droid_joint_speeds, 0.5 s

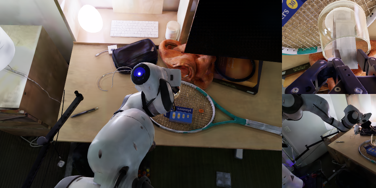R joints 30 48 -23 -92 -21 161 63, 788 112 121, 48 -26 -84, 48 88 0, 34. Camera 337 71 967, 36 16 -92, 40 -92 0

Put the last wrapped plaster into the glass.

[-0.02, -0.01, 0.02, 0.00, -0.04, 0.00, 0.02, 1.00]
